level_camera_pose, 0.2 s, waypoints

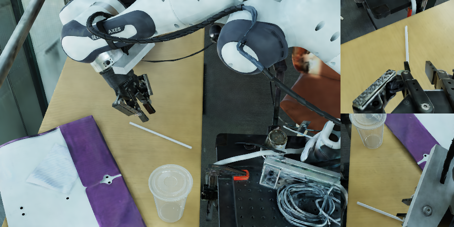R -62 844 859, 54 79 -30, -48 0 -87, 28. Camera 921, 0 70 71, 100 0 0
R484711465554579470452500413028

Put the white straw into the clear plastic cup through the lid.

R485711467554579471451501413028
